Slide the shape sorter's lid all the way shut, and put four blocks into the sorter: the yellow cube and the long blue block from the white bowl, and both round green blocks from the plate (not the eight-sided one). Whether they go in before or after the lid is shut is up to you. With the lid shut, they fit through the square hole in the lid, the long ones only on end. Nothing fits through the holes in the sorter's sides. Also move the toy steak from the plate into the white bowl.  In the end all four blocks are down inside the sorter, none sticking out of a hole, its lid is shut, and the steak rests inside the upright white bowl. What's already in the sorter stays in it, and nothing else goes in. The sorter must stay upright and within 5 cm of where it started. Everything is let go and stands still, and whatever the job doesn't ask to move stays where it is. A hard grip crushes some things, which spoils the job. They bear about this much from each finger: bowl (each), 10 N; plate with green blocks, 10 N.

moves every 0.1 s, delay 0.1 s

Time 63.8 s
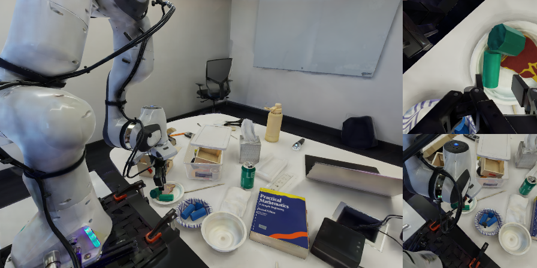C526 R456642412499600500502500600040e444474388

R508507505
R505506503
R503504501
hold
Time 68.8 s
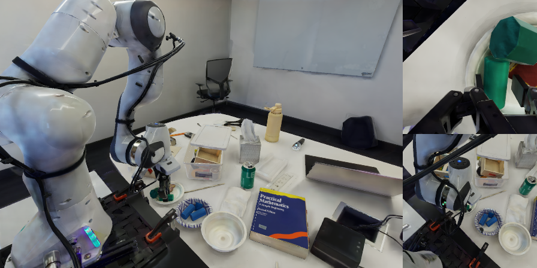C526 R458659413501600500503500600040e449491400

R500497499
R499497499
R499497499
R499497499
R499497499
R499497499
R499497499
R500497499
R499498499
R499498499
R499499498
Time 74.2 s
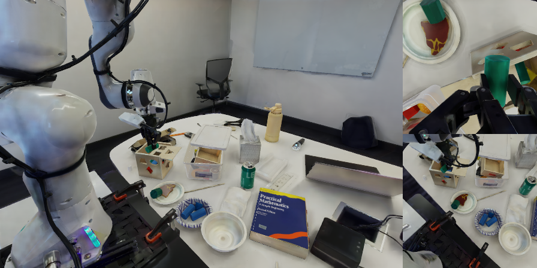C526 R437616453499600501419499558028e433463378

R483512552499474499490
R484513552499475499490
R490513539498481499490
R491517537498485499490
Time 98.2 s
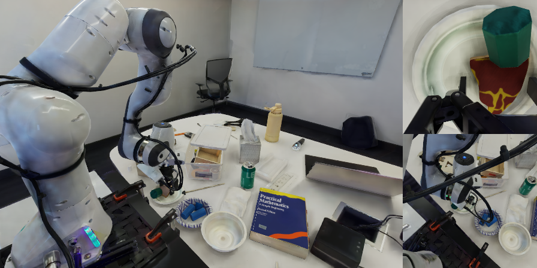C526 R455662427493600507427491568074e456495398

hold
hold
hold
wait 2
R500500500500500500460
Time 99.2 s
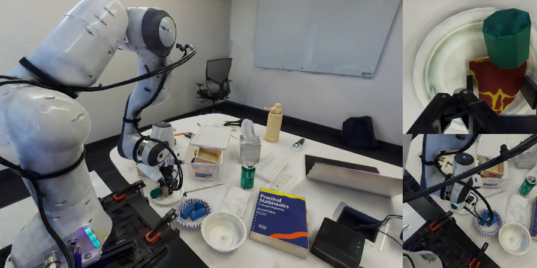C526 R455662427493600507427491568060e456495398

R500501500500500500460
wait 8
R500498501
R501496502
R503490504
R506485506
R510476507
R513470507
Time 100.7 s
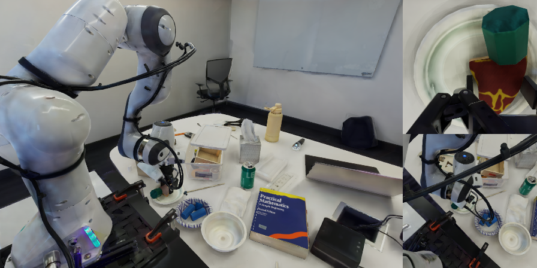C526 R456660428494600507427491568060e456492397

R516464504
R517460501
R513455496
R510452492
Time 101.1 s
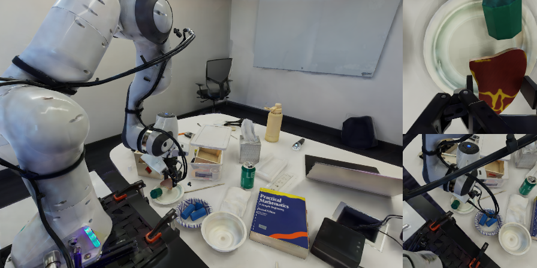C526 R461651430494600506428491569060e455485391

R514462481499499500490
R519472472
R525484465
R528491462
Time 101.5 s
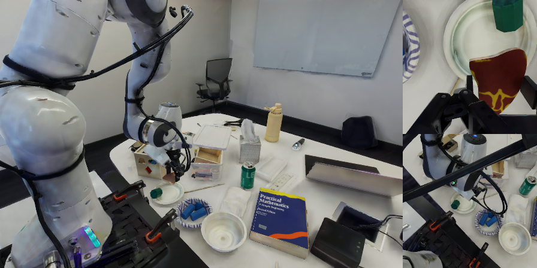C526 R466642424494600505429492570060e456477383

R531495462499498499490
R532496463
R531496465
R531495467
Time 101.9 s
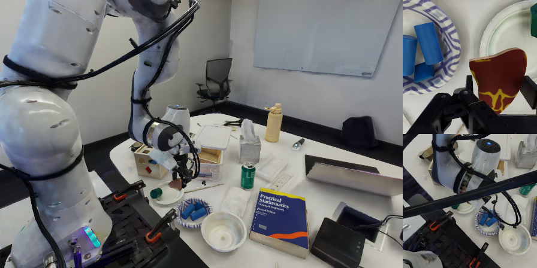C526 R475642412494600503429494570060e461475377

R531495466501498498490
R532495466501498498490
R532495466501498497490
R532495467501498497490
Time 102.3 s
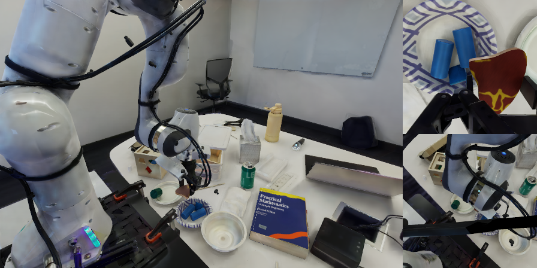C526 R484642401495600502429495570060e465475371

R532495468501498497490
R532495468501498497490
R532495467501498498490
R533495467501498498490
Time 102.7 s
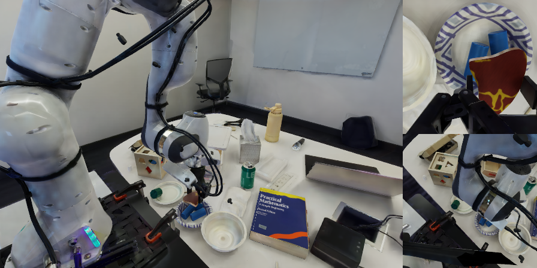C526 R492642391496600501429497570060e469474365

R534496466501498498490
R535496466500498498490
R535497467500497498490
R536497468500497498490
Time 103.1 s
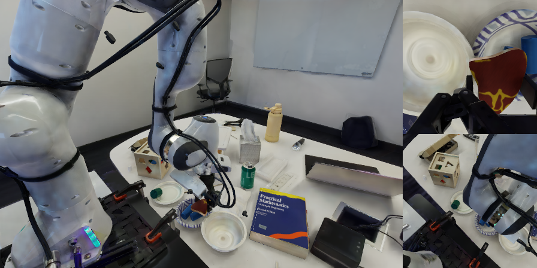C526 R501641380497600501429497570060e472474359

R528498478500498498490
R526499480
R524500482
R524501482499497499490
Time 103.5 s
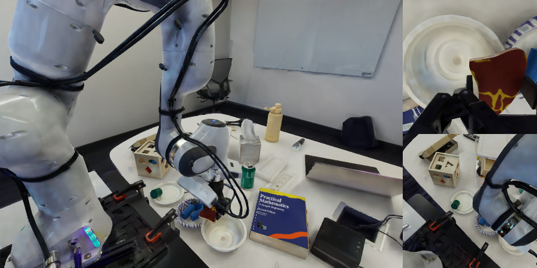C526 R507641373498600501429498570060e474474354

R521501486499497499490
R519503488
R517505490
R516506490
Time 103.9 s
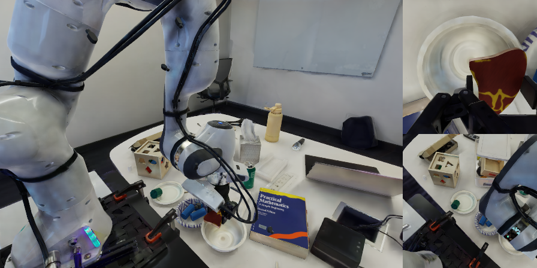C526 R511641369499600500428499570060e475474351

R516507490
R515508491
R515508491
R515508492
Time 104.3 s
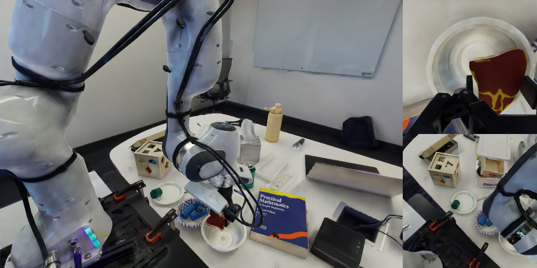C526 R513641366499600500428499570060e476475350

R514508493
R512507495
R510506497
R509506499
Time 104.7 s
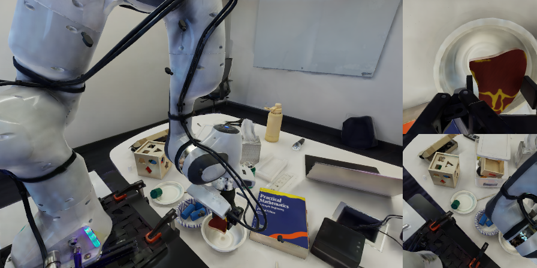C526 R514642365499600500428499570060e477476349

R508505499
R507505499
R505504499
R503502500
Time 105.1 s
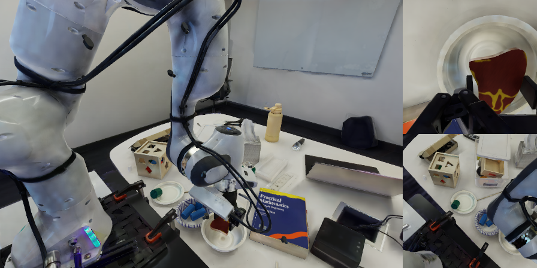C526 R516643364499600500427500569060e478477348

hold
R499499502
R499499502
R498499502
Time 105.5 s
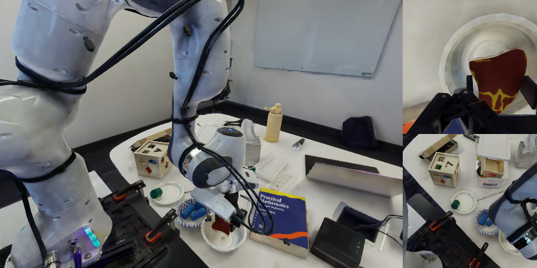C526 R516644364499600500427499568060e479478348

R499499501
R499499501
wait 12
R499506500
R499513500
R499520500
R500526500
R503529500
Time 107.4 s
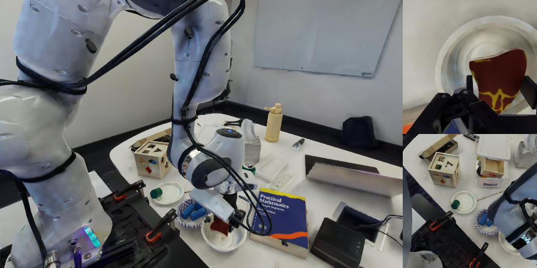C526 R515646364498600500427498568060e481479348

R506530500
R507525501
R508522501
R508519501
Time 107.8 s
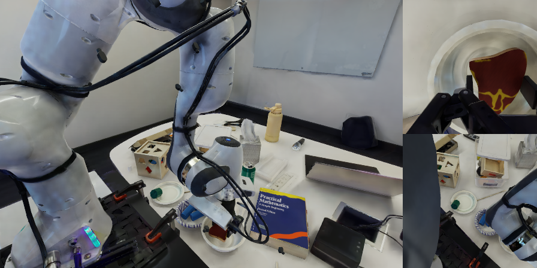C526 R514652364497600500427498568060e484484350

R508517500
R508517500
R508517500
R508516500
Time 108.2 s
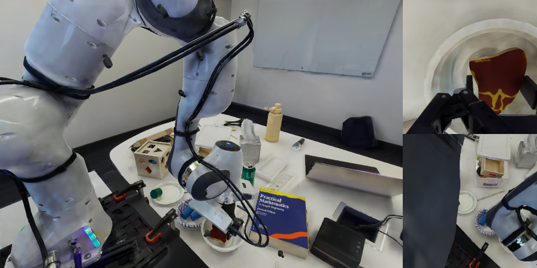C526 R514654364497600500426498568060e486487351

R507515500
R507514500500502497490
R507512500500502497490
R506510500
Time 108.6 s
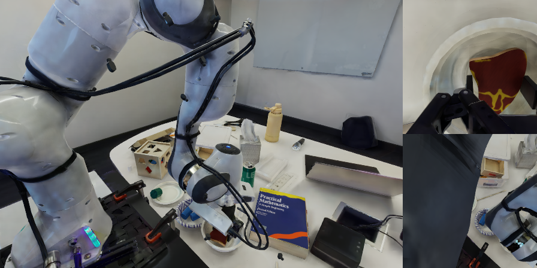C526 R514656364498600501426498568060e487489352

R506509500
R507508500
R506507500
R503505500
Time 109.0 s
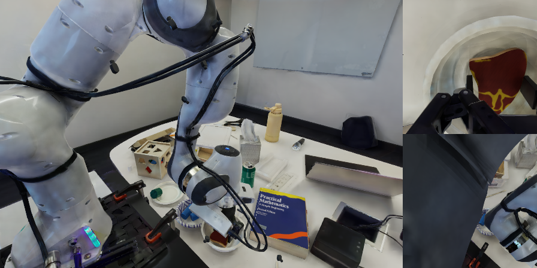C526 R516658364500600500427499569060e488490353

R502503500
hold
hold
hold
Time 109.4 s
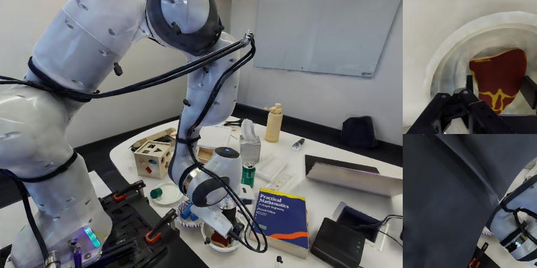C526 R516659364500600500427500569060e488491354

hold
R499498500
R499498500
R499498500
R499498500
R499498500
R499498500
R499498500
R499498500
R499498500
R499498500
R499498500
R499499500
R498499499
R498499499
R498499499
hold
R499499500500500501514
R500500500500499501509
R500500500500499501509
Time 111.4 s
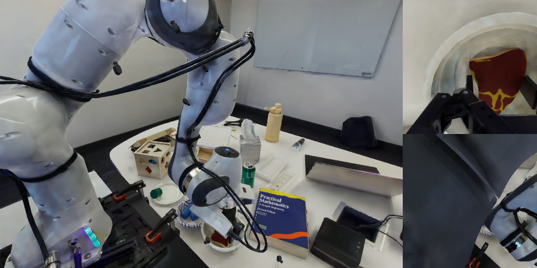C526 R516658364500600500428500569066e488491354

hold
hold
hold
hold
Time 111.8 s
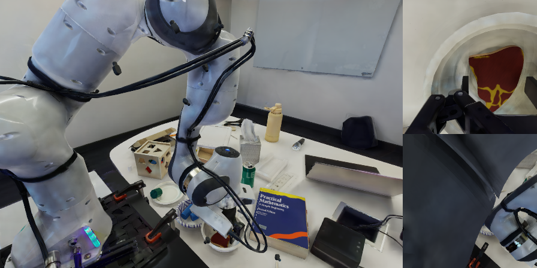C526 R516658364500600500428499569069e488491353

hold
hold
hold
hold
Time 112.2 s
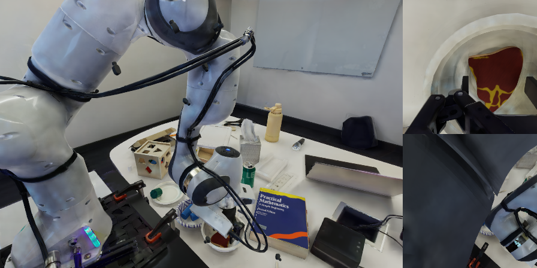C526 R516658364499600500427499568069e488490353

R501485500
R501468500
R501447500
R498431499
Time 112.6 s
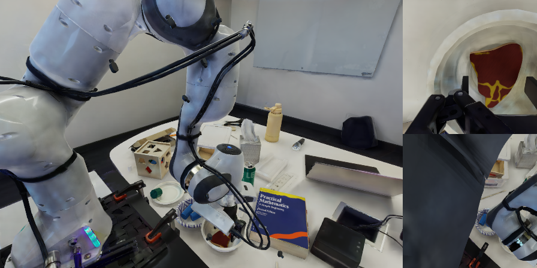C526 R517653365499600500427499568069e484485350

R495421497
R492417496
R490439496
R489462495
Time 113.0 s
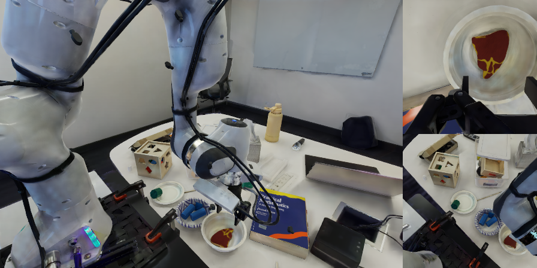C526 R519632365499600500426499568069e473471344

R489484497
R490497501
R493502503
R496502503
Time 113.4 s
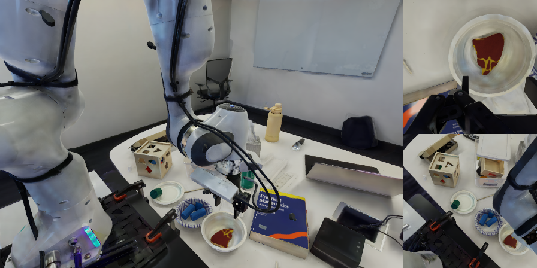C526 R517628364499600499426500567069e466465341

R498502503
R500501503
R501501502
R501501502
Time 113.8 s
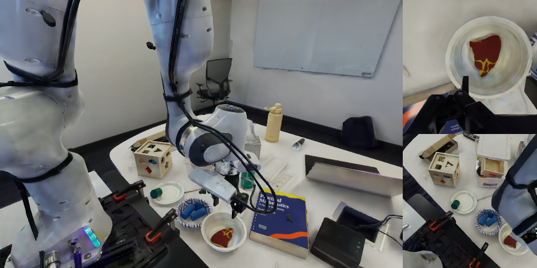C526 R516628364499600500427499568069e466465341

R501501502
R501501502
hold
hold
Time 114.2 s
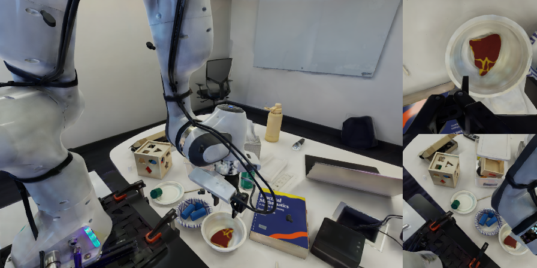C526 R516628364499600500427499568069e467465341

hold
hold
hold
hold
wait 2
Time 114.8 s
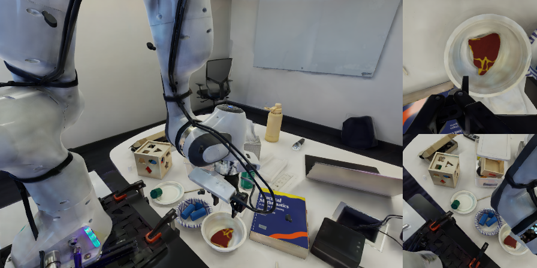C526 R516628365499600500427499568069e467465342

hold
hold
hold
hold
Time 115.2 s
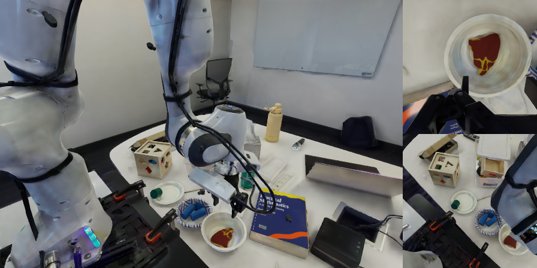C526 R516628364499600500427499568069e467465342

hold
hold
hold
hold
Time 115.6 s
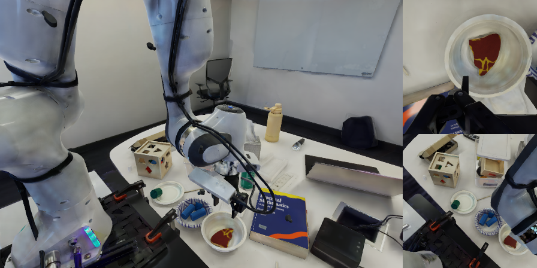C526 R516628364499600500427499568069e467465342

hold
hold
hold
hold
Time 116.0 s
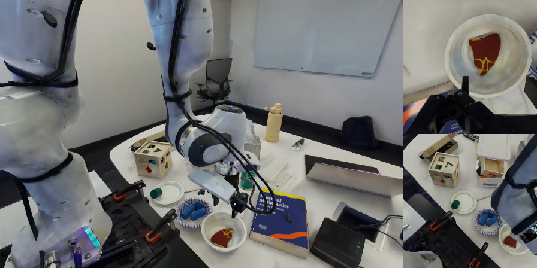C526 R516628364499600500427499568069e467465342

done
